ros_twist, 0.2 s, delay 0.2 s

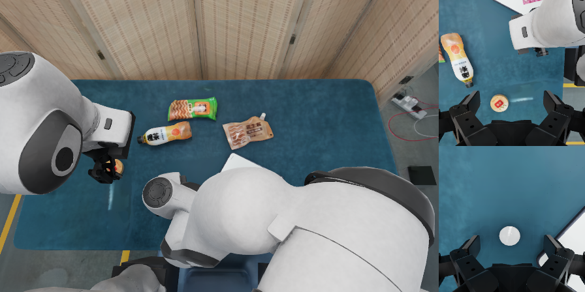R 248 135 20, 0 0 -100, 22 -98 0, 85. L 332 245 317, 0 -3 -100, -100 0 0, 85. Camera 156 -12 867, 37 3 -93, 5 -100 -1

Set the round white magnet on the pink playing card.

right_twist: {linear: {x: 0.002, y: 0.000, z: 0.000}, angular: {x: 0.00, y: 0.00, z: 0.00}}
right_gripper: {position: 0.085}
left_twist: {linear: {x: 0.000, y: 0.000, z: 0.000}, angular: {x: 0.00, y: 0.00, z: 0.00}}
left_gripper: {position: 0.085}
